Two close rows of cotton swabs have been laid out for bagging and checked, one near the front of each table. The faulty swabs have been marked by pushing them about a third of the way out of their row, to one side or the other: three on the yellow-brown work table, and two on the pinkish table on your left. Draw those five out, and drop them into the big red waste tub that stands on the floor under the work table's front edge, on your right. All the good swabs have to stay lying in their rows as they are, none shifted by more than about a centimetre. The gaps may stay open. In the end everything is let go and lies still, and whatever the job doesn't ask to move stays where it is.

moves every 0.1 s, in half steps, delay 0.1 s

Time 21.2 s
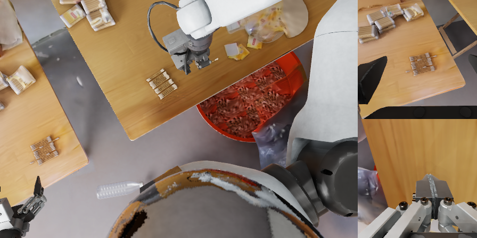C578 R522739342513599496462508592002e563590337 L395700254479555581597500525098e470658125

R737488417491532467499e604476466
R672490410490524476499e581486470
R600494436492514486499e550494480
R539496471496506495499e521498491
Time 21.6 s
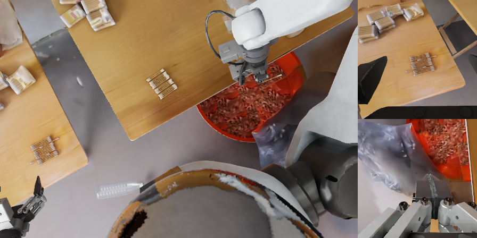C578 R564737328531594487484519597002e581586332 L395700254479555581597500525098e470658125

R507498495
hold
hold
hold
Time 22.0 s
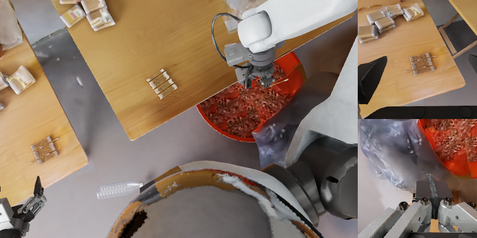C578 R567737326532594485486520597002e583585331 L395700254479555581597500525098e470658125

hold
R500498500500500500514
R500494500500500500513
R500496500500500500511e477484503
Re476486505
hold
